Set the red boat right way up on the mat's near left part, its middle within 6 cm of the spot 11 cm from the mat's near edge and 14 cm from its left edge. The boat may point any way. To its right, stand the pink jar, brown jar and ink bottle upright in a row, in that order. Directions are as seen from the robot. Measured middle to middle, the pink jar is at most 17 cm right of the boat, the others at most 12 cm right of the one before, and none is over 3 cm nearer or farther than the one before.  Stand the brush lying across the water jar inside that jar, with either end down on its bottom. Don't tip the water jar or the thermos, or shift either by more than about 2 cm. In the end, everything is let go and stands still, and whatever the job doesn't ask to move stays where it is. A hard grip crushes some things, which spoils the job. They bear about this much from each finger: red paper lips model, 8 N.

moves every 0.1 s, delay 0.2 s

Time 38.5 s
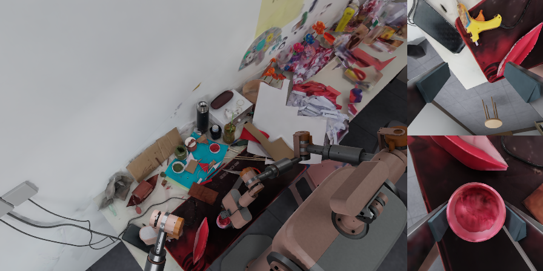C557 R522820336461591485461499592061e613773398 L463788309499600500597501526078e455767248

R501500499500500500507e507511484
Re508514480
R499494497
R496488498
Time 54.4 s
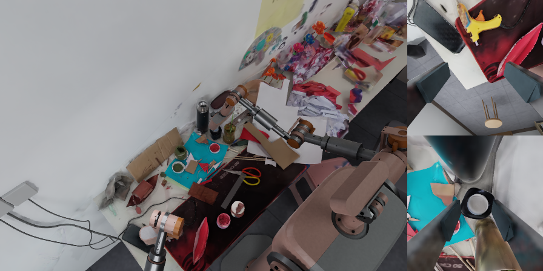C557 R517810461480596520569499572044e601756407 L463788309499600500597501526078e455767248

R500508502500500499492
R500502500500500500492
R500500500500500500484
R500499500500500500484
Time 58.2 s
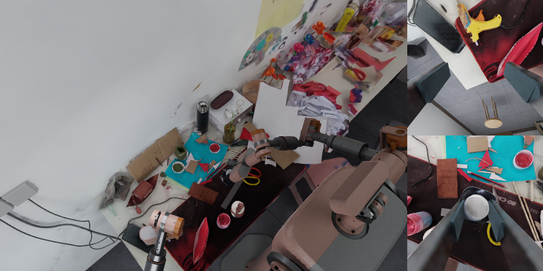C557 R535799383466593513543503590031e619767414 L463788309499600500597501526078e455767248

R542516470500492495490e510505502
R526510483500495497490e507503502
R511504494e503501501
R503501499
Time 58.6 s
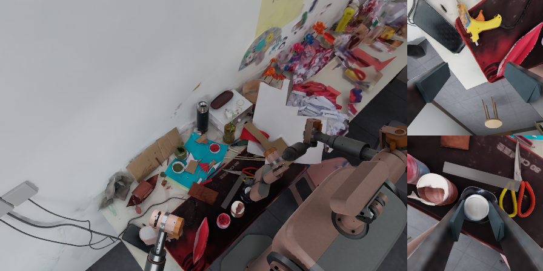C557 R554806367473596509531500595031e623770415 L463788309499600500597501526078e455767248

hold
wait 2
R500505500
R500509500
R500507500e509515486
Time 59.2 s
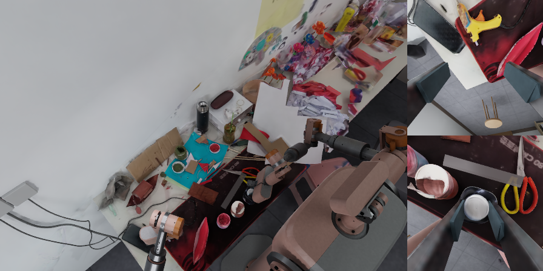C557 R556807366473596509531500595031e625770414 L463788309499600500597501526078e455767248

R500506500e510518482
R500508498
R500506499
R500502500499500499531
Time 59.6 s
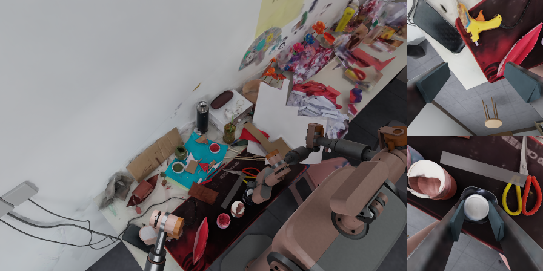C557 R556810366474596509530499595031e627774411 L463788309499600500597501526078e455767248

R500500500499500499531e504509488
R501500500500500500516e505511485
hold
R500495499
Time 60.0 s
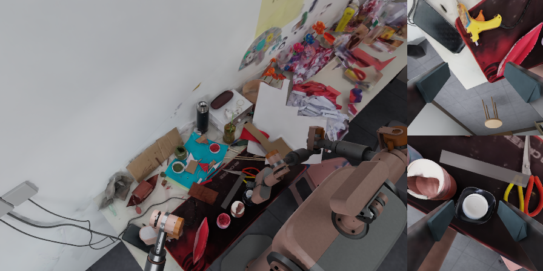C557 R555811366474596508530500595062e629777409 L463788309499600500597501526078e455767248

R500489500
R500487500
R500487500e495503490
R499486500e495504489
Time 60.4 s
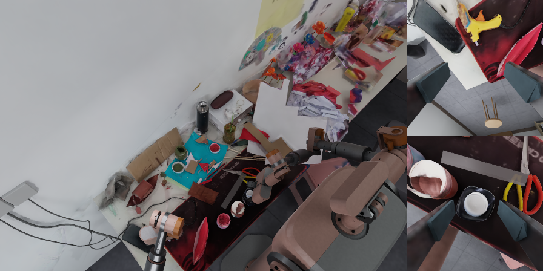C557 R556809365474596508531500595062e628777407 L463788309499600500597501526078e455767248

R499486500
R500492500
R500498500
hold
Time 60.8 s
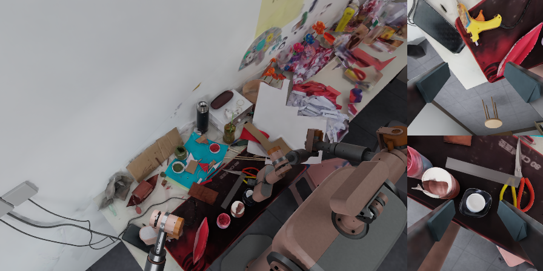C557 R556804365474596508531500595062e625777405 L463788309499600500597501526078e455767248

hold
R505496512500504499500e504499504
R516484542499513498500e511491524
R529469572499523498500e520479545
R538457586500528499500e527471553
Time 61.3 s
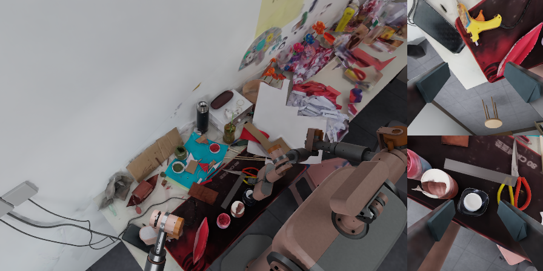C557 R557802369476597509535500594062e627775408 L463788309499600500597501526078e455767248

R539455577501525501500e527471547
R528468552502517501500e520479531
R512486523501507501500e509491512
R503497505
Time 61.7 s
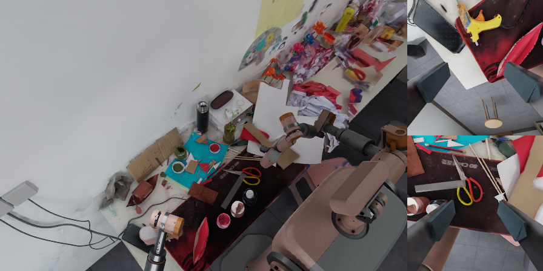C557 R572786399481597516566500575062e635766426 L463788309499600500597501526078e455767248

hold
hold
hold
hold
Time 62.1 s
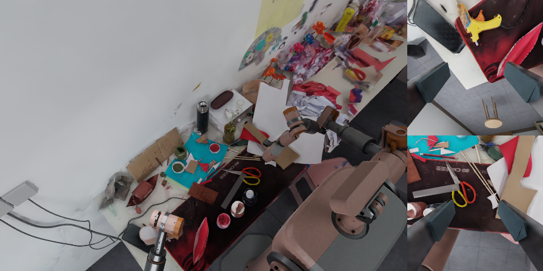C557 R573784402481597517568500573062e637763429 L463788309499600500597501526078e455767248

hold
hold
hold
hold
hold
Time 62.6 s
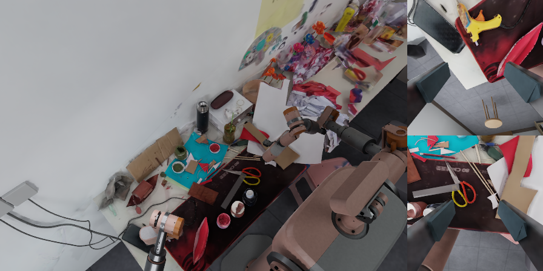C557 R573784402481597517568500573062e637764428 L463788309499600500597501526078e455767248

hold
hold
hold
hold
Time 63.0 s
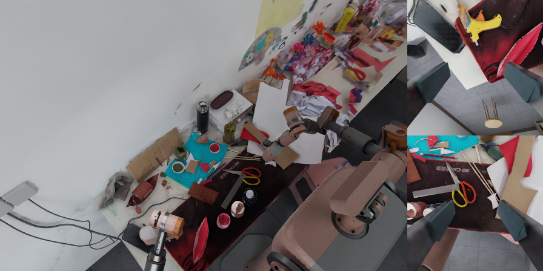C557 R573784402481597517568500573062e637764428 L463788309499600500597501526078e455767248

done
